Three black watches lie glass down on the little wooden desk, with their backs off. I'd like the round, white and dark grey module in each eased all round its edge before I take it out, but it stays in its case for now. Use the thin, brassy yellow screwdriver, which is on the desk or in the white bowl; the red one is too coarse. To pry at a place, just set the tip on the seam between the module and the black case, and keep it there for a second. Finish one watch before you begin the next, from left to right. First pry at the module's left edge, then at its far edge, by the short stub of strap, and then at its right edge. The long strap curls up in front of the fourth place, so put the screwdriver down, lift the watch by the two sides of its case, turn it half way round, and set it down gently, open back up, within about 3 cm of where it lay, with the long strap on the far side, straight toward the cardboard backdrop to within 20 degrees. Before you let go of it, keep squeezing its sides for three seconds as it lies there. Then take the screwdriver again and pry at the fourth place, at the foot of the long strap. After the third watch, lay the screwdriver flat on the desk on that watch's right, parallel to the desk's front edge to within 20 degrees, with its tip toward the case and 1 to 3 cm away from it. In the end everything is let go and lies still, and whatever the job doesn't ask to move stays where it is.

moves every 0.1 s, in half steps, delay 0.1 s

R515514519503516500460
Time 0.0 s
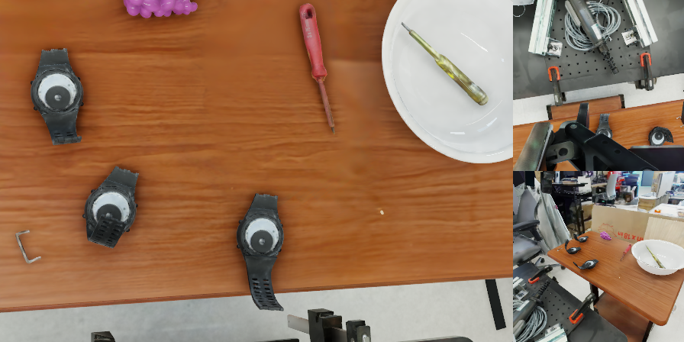C573 R548604223489596473401490506088e554511125

R529528539506530500460
R542542557506544500460
R548550565506550503461
R547554570504554504470
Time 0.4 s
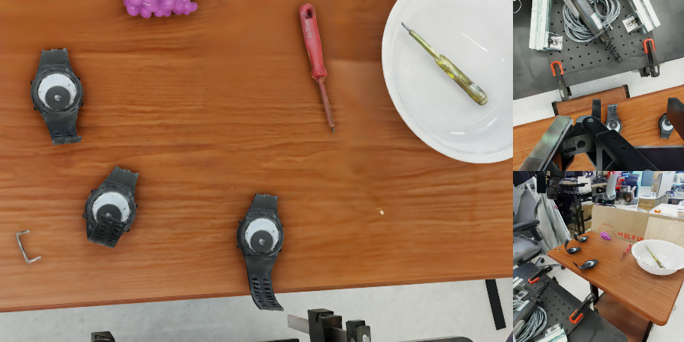C573 R553607228487597478402490518061e553511127

R546554574504556504480
R544554575503556506489
R544550575503556506500
R546548577502556507500
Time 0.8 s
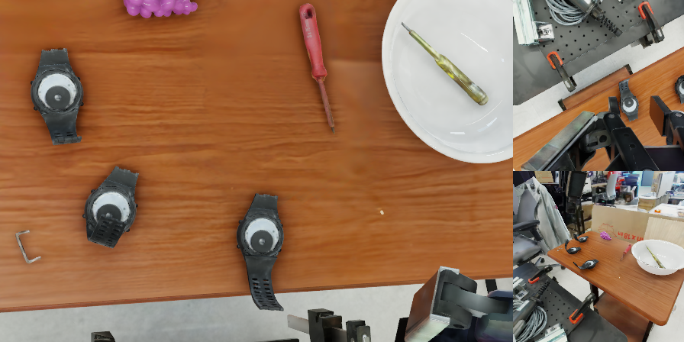C573 R560615237480597485410488542036e554510135

R546546580500556508500
R547546581500556508500
R549548582499554510500
R550548584499554510500
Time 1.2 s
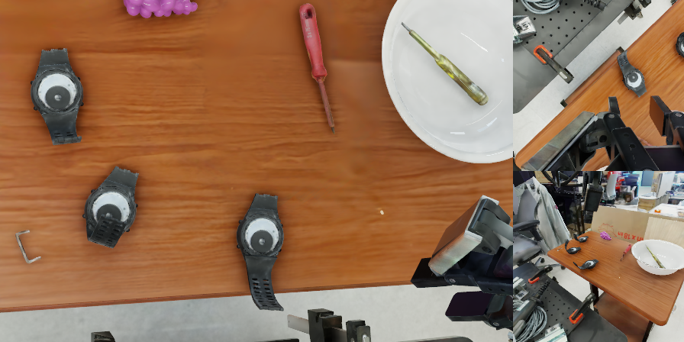C573 R567622246474596493425484564036e556510145

R550548584497554511500
R552548585496554513500
R552550585496554513500
R553550586496554516500
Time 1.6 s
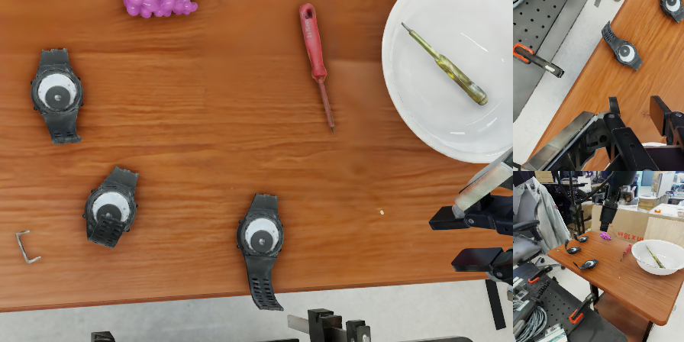C573 R574629256467595500445481581036e558512156

R553550586496554516500
R554550585493554516500
R554552585493552516500
R553552586492552517500
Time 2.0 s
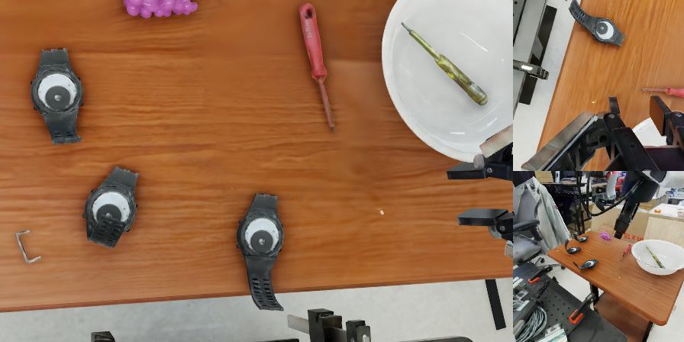C573 R581636265461592508469479593036e561515167

R554552588493552519500
R556552586492552520500
R556552586491550521500
R556552586491550521500
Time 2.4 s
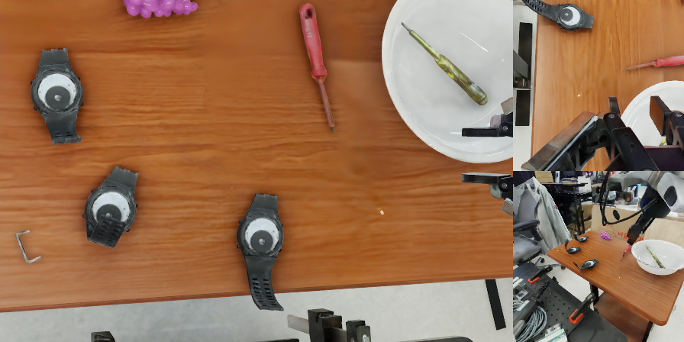C573 R588644275456588516495480598036e565521179

R553552586489548523500
R552552585488548527500
R549548582488544527500
R537536566491532521500
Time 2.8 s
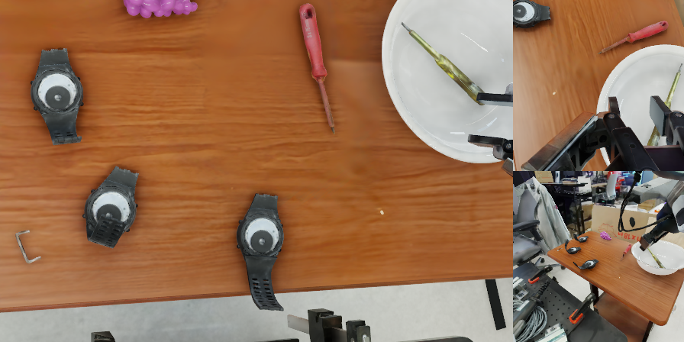C573 R595651285452585523521486597036e570528189

R531530560492528520500
R524522556492526520500
R520518552495524520500
R518516548495522517500
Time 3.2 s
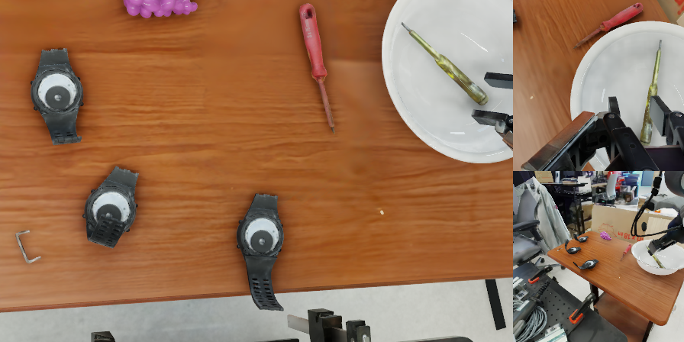C573 R601657291449582527535492593036e574535195

R512510539496516516500
R509508534496514513500
R506506531496512513500
R505504530498512514500
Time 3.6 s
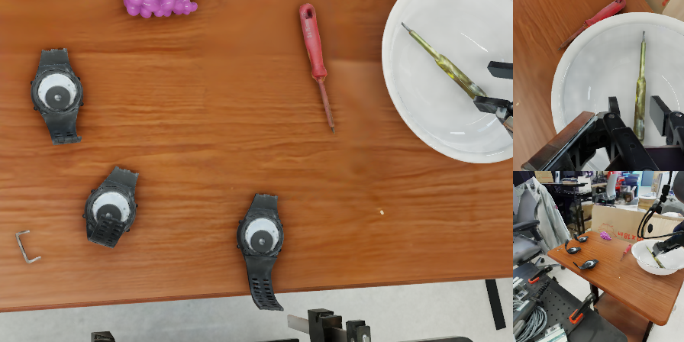C573 R603660295448580529542495590036e576539198

R505506530498512514500
R508506530499512513500
R506506528497512511500
R503502525499508510500
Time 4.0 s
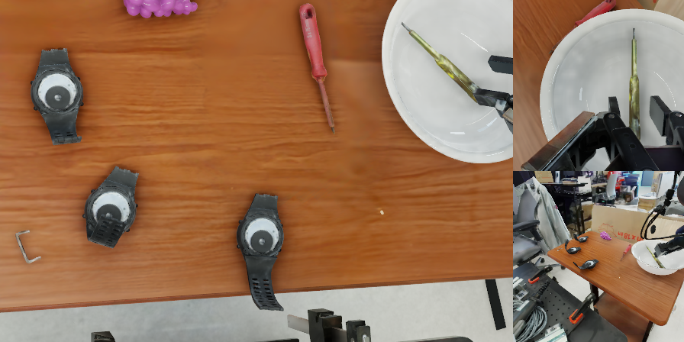C573 R604662297447579530547498588036e578542200

R499498521499506510500
R498494517500504508500
R498492514500504508500
R498492514500504508500
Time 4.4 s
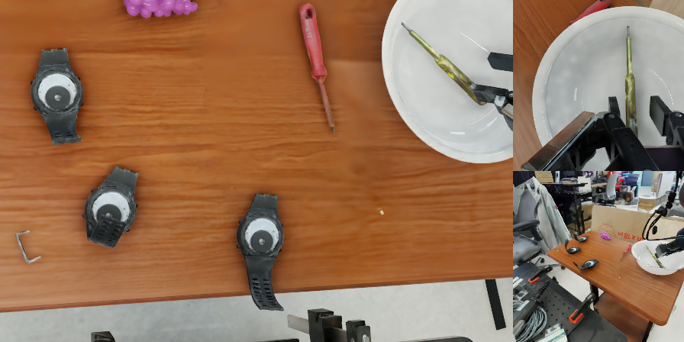C573 R605663298446579531548499588036e578543201

R498492514502504507500
R499494513
R500498508
hold
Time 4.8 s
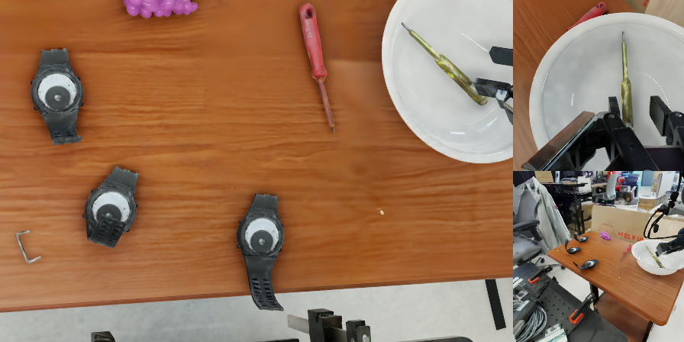C573 R604661300445577532550500587036e579544201

hold
hold
hold
hold
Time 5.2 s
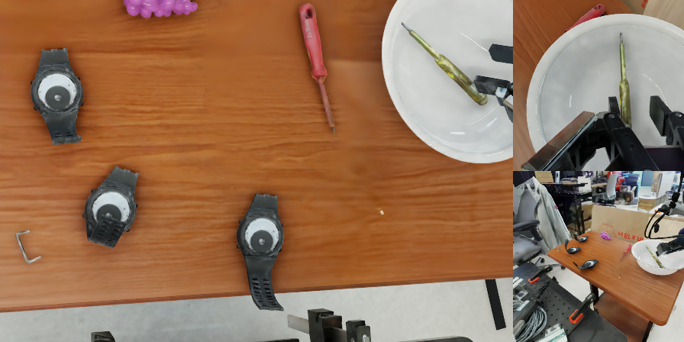C573 R604662300444577532550500587036e579544201

hold
R492514503500498500500
R483526506
R480536509500496500500
R482538510
R489536512
R495526511
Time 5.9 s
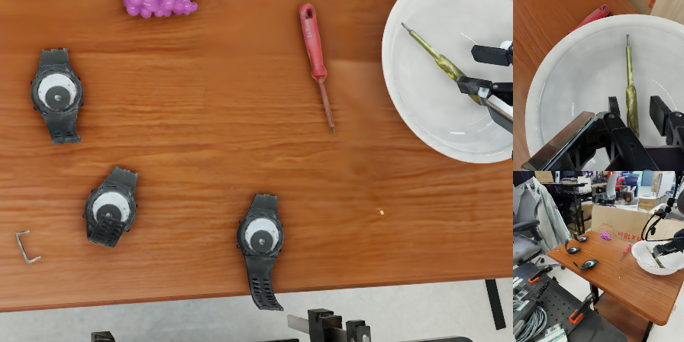C573 R601665301442576531549502587036e580546203

R499522510
R500520508
R500522508504498496500
R500524508504498496500
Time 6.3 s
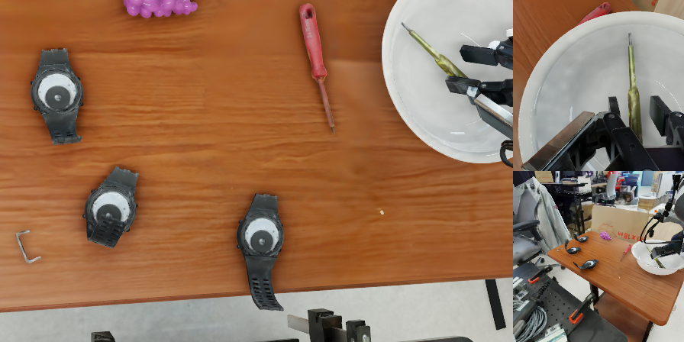C573 R600668301442575530549503587036e580548204

R500526508503498494500
R502520507504498493500
R504516507504498493500
R506510506504498493500
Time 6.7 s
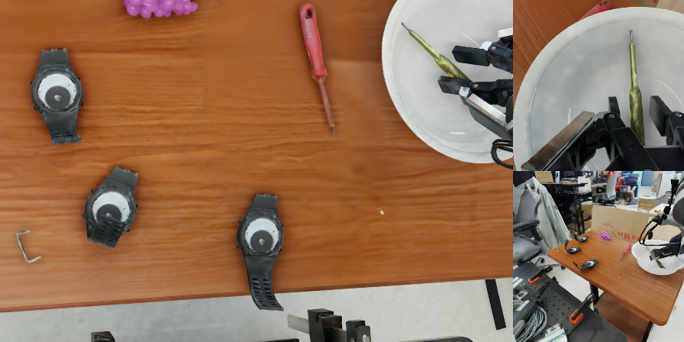C573 R599670302441575530549503587036e580550205

R506508506506498494500
R507506504506498494500
R506508503504498493500
R504506501503498494500
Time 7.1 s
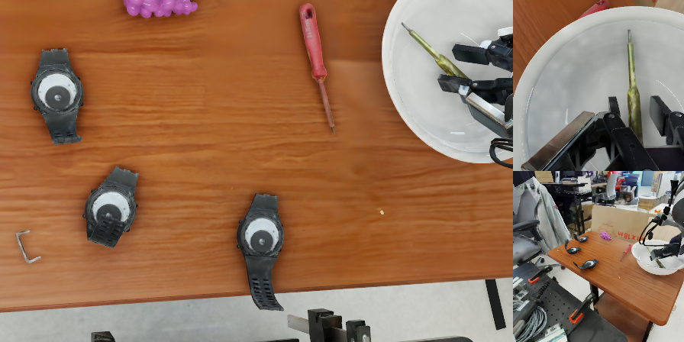C573 R599671302442575531549502587036e580550205

R500506500
hold
hold
hold
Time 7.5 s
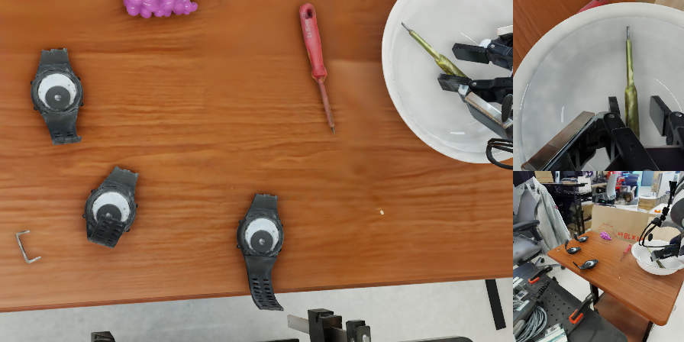C573 R600671303443576531548500588036e580550205

hold
R501498496
R501498496
R501498496
R501498496
R500498497
hold
R497498497
R497498497
R497498497500498500464
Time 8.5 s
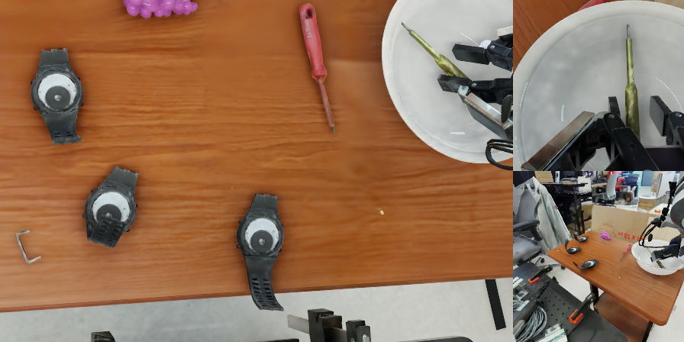C573 R600672303443576531548500587036e580550205

R497500497501498501464
R497500497501498501467
R497498497501500501476
R499498499499500501486
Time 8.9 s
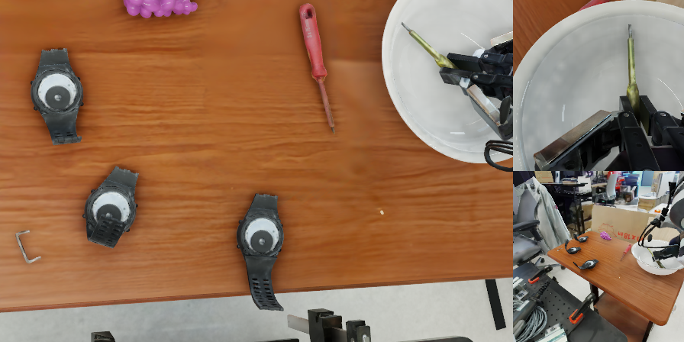C573 R600672302443576531548500588013e580550205

R499498499499500501488
R492464500498496493488
R486432500497492486488
R448408497495486473490
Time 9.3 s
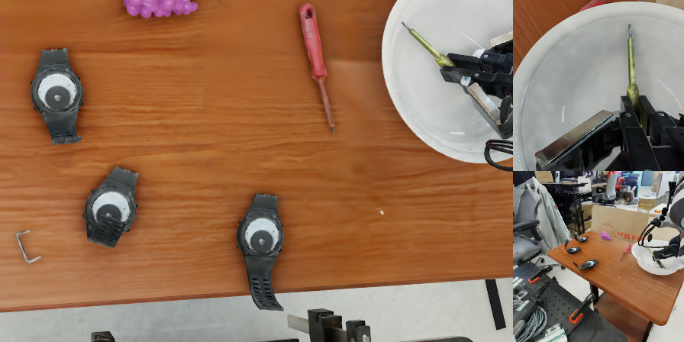C573 R599671303444577531548499588012e578549205

R412396491492482462490
R392414486489484462490
R388436482489486462490
R399458476489488465490
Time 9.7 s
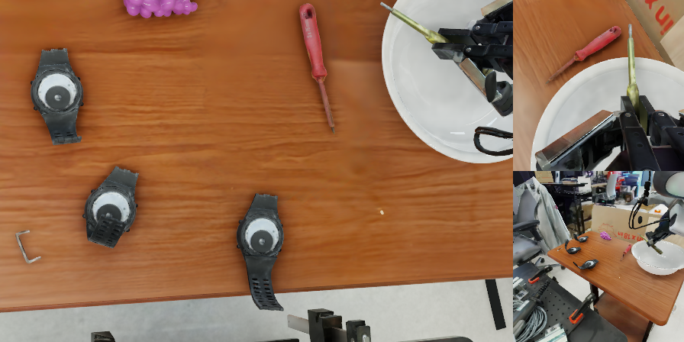C573 R588658305453585525538494592012e569539201

R441480475491494475490
R450486477490494476490
R450488480491492475490
R437484485489490471490
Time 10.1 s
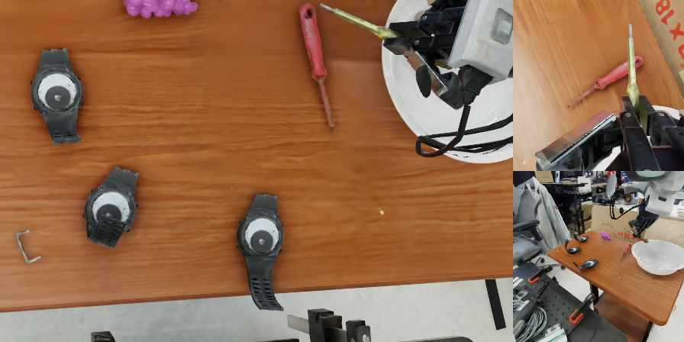C573 R574654302463591519531493595012e559532196

R447486491494494478490
R438484493494492478490
R438488493492492476490
R429488493491490472490
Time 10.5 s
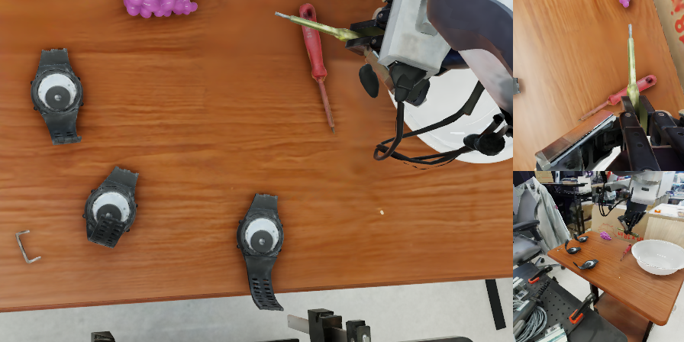C573 R564652301471595513523493597012e553530194

R445490497492492476490
R441492499492492476490
R438494499494490475490
R431494497491490472490
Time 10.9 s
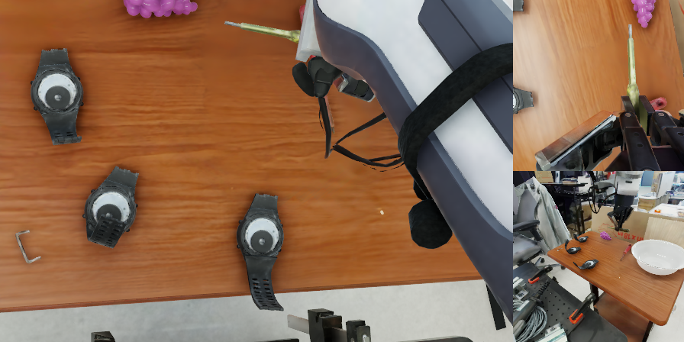C573 R552652300480598507516496599012e547529193

R446494501494492478490
R439494503494492478490
R438496504492490476490
R429498505489488473490
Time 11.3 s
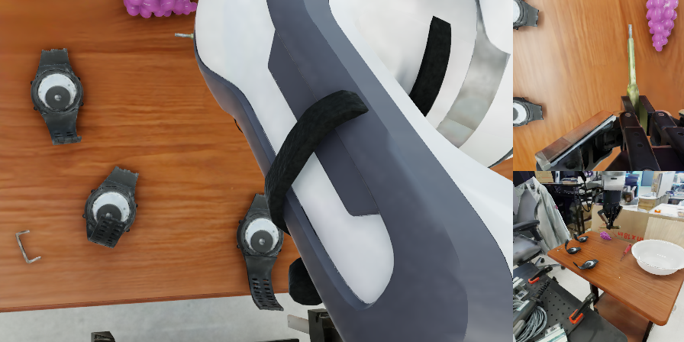C573 R541652298490599503509498600012e541529192

R442498508491492478490
R439506511490492476490
R438514513488490475490
R431520514487488471490
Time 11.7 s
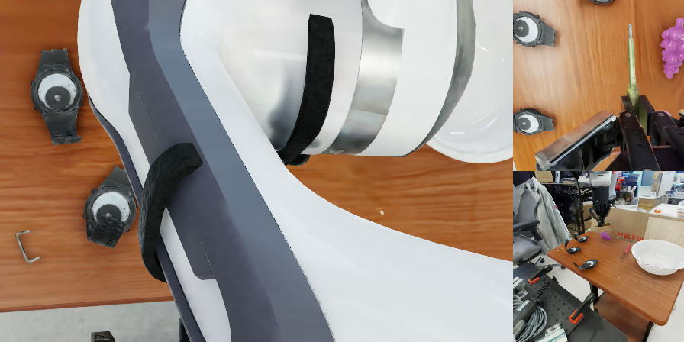C573 R530651296498600498502502600012e536530192

R447518518490492476490
R448522520490492476490
R458522518491492478490
R461522518491492478490
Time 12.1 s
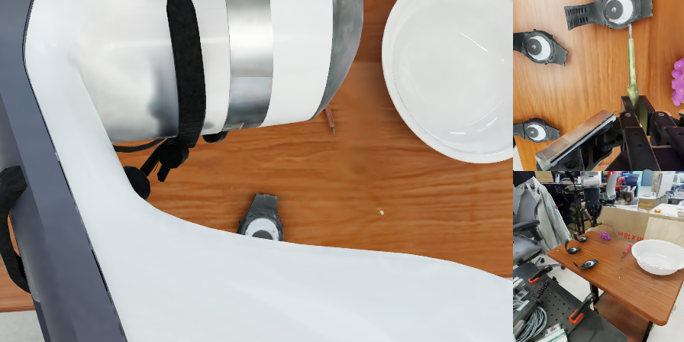C573 R520654294507599492496508600012e530533194

R464520518492494479490
R468518519494494480490
R479512522497496483490
R486512520498498484490
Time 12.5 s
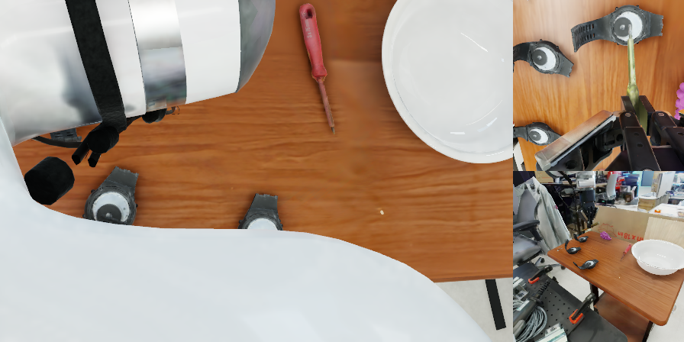C573 R513657293514598488491513599012e526537196

R491512519497500486490
R490512516497500486490
R490512516497498486490
R489514514498498487490
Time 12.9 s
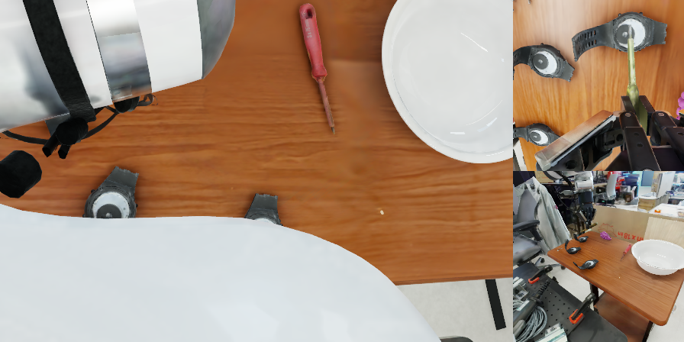C573 R511658293517598486490516598012e523540197

R489514514498498487490
R492510514500500489490
R496506516501502490490
R499502518501502490490
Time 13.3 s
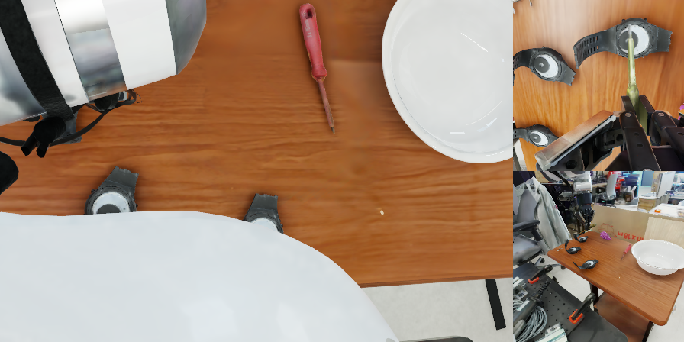C573 R510660292520597485488517598012e522541198

R502500518501502490490
R502498518503502491490
R500500517503502491490
R499502516501502493490
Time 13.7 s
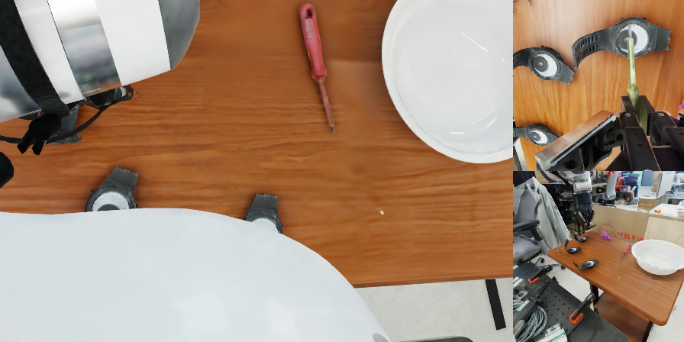C573 R510660293522597485489517598012e521542198

R497502511
R497502506
R499502504
hold
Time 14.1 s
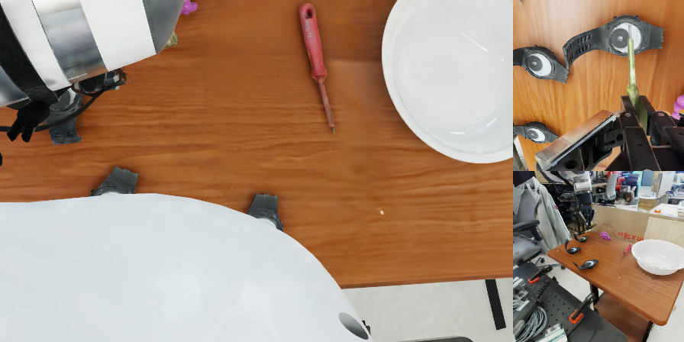C573 R510660295524596486490517598012e521544199

hold
R501498499
R503498497
R501498496
R500498497
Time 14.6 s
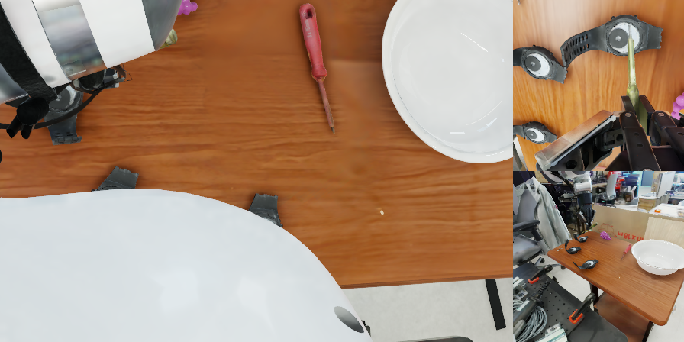C573 R510661295524596486490517598012e521544200

R500498497
R500498497
R500496497
R501496493
R503494489
R504496487
R507500484
R507502484
R505504486
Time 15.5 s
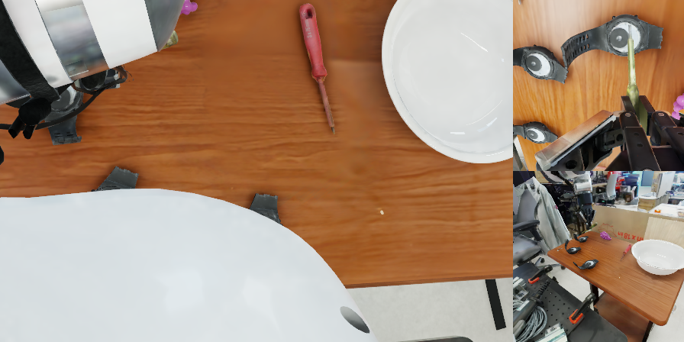C573 R510661295524596485490517598012e521544200

R503504489
R501504490
R503504491
R501506493
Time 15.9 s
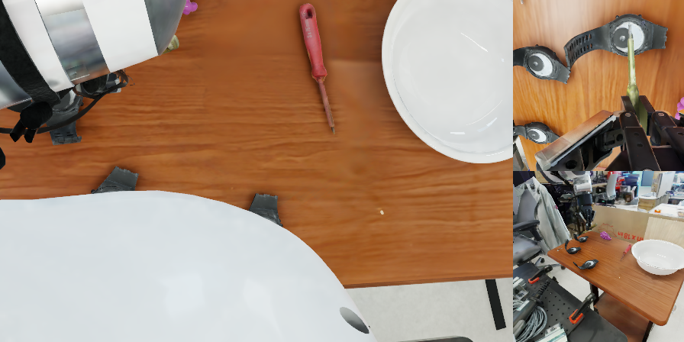C573 R510661294524596485490518598012e521544200

R503506494
R503506494
R501508496
R501508496
R501508496
R501508499
R501510499
R501510499
R501510499
R501512499
R501512501
R501512501
R501512501
R501512501
R500512503
R500512503
R501512501
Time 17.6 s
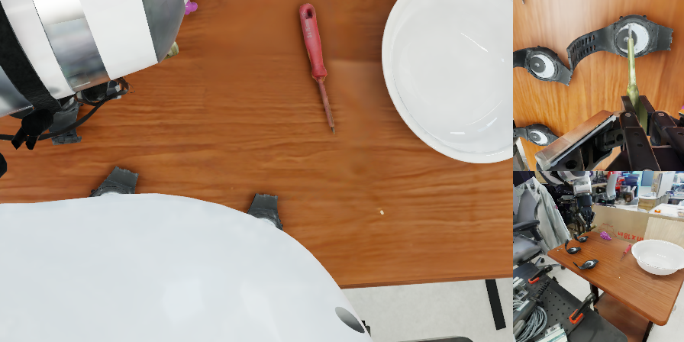C573 R510663293524596484490518598012e521544200

R503510500
R503506500
hold
R501502501
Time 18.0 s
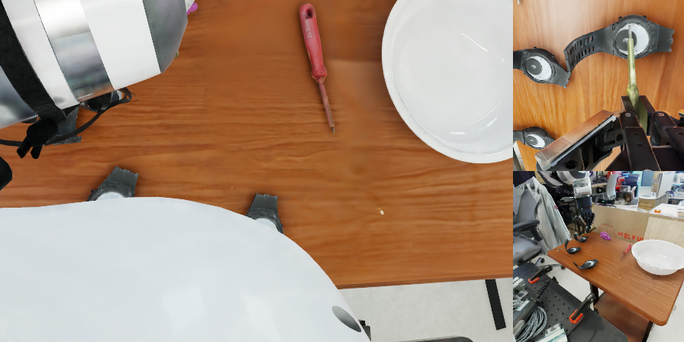C573 R511664293524596485490517598012e521544200

hold
R503502500
hold
hold
hold
hold
R501502501
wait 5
R501502501
hold
R503504500
hold
hold
hold
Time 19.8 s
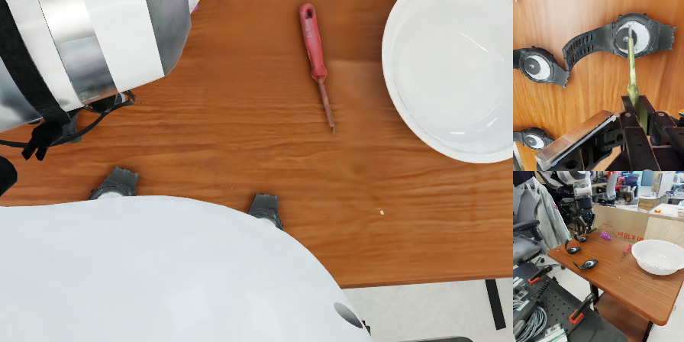C573 R511665293524596486490517598012e521544200

hold
hold
R501500501
R503500500
R503502500
R500502500
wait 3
R500488500
R500476500
R500472500
R499470499
R494474497
R493480496
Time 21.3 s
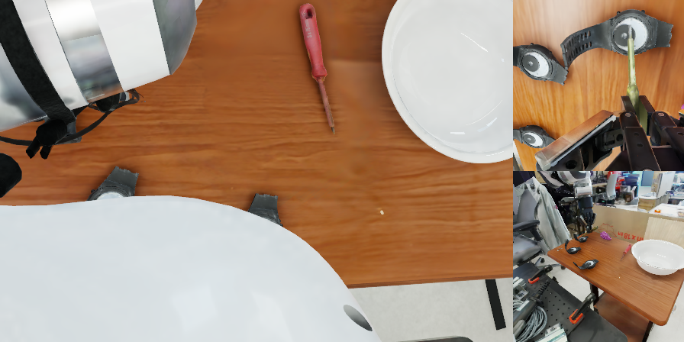C573 R512664294524596486490517598012e521544200

R493486496
R491490495
R491492495
R491492495
R493494496
R494496494
R494496494
R494498494
R494498494
R494500494
R494500494
R494502494
R493502496
R493502496
R493502496
